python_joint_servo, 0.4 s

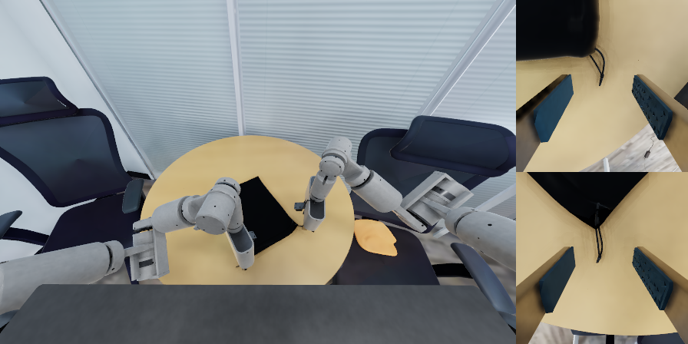R joints -33 81 39 -92 48 116 -17, 394 -188 61, 9 -1 -100, 97 -23 9, 55. L joints -127 -109 166 -100 -45 119 -38, 256 59 60, -12 -3 -99, -87 -48 12, 56. Torso joints 117. Base. Camera 60 0 653, 72 0 -70, 0 -100 0
right.servo_j([-0.581, 1.415, 0.672, -1.603, 0.831, 2.027, -0.305])
right.gripper.move(0.055)
left.servo_j([-2.221, -1.896, 2.890, -1.741, -0.791, 2.071, -0.666])
left.gripper.move(0.056)
torso.move(0.117)
base.move(0.000, 0.000, 0.000)

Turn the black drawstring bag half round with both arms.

right.servo_j([-0.622, 1.401, 0.644, -1.591, 0.797, 1.974, -0.319])
right.gripper.move(0.029)
left.servo_j([-2.134, -1.900, 2.891, -1.728, -0.685, 2.071, -0.601])
left.gripper.move(0.028)
